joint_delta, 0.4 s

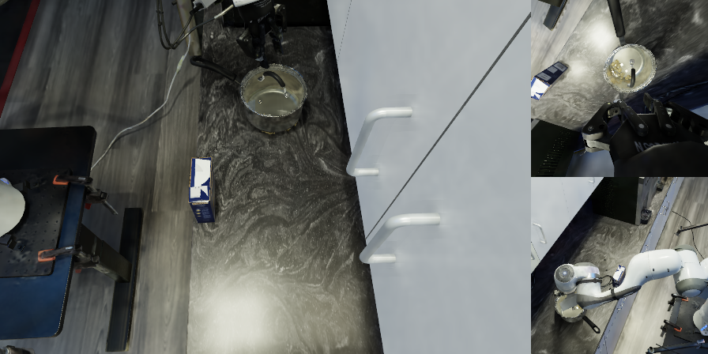R joints 27 35 -7 -73 -16 116 70, 733 226 218, 24 -22 -95, 69 72 1, 50. Camera 675 -422 880, 3 45 -89, 100 -7 0

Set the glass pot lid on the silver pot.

R501484503473502507494501
